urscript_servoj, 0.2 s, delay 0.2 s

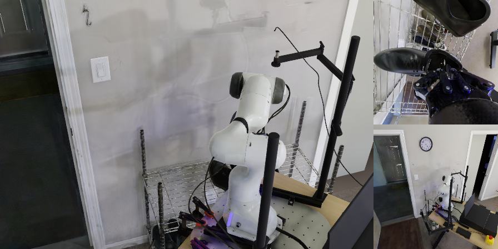R joints -68 68 3 -107 -38 168 -98, 229 -433 -231, -10 4 -99, -93 36 11, 15. Camera -508 1083 1397, 45 -65 -61, -82 -57 0
servoj([-1.1943, 1.1871, 0.0608, -1.8677, -0.6654, 2.9371, -1.7031])
rq_move(212)

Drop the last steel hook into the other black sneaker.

servoj([-1.2048, 1.1251, 0.0737, -1.9174, -0.6635, 2.9200, -1.7066])
rq_move(184)
